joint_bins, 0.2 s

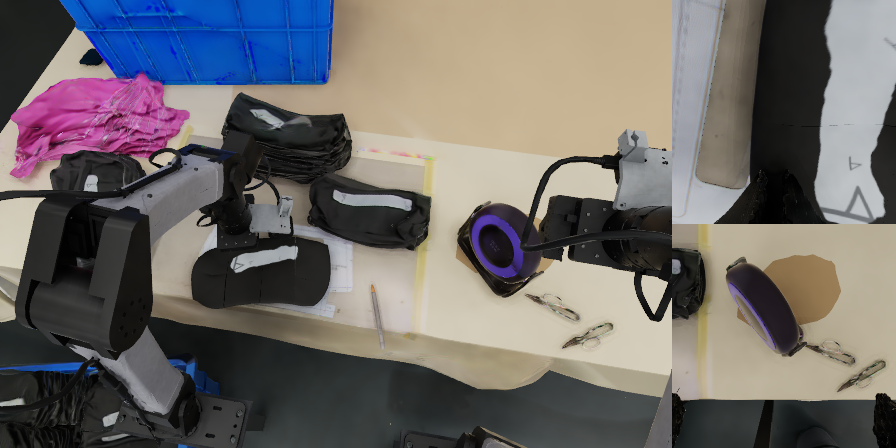R joints -14 78 99 -85 -5 -12, 275 -280 298, 44 -1 -90, -2 -100 0, 94. L joints -5 104 66 -52 0 68, 311 203 21, -1 0 -100, -96 -28 1, 9. Camera 23 -20 752, 43 7 -90, 16 -99 0

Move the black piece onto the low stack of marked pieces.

128 128 128 128 128 128 255 124 108 131 106 127 124 0
